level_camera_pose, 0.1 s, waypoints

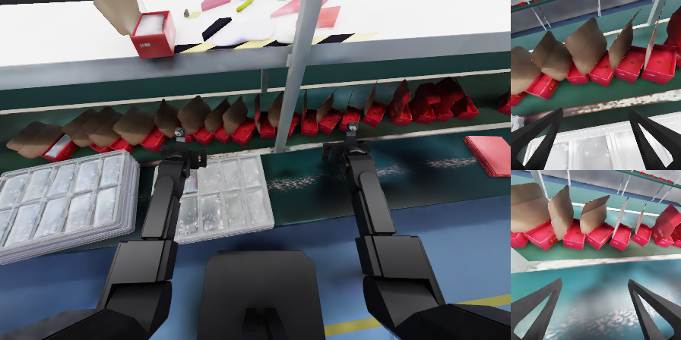R 312 503 394, 13 51 85, 98 -18 -5, 99. L -249 520 383, -9 55 83, 99 15 1, 99. Base. Camera 639, 0 87 50, 100 0 0
R578626349513551585598482495099 L438630346491555583599515501099 B500500500

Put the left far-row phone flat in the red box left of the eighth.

B515500498
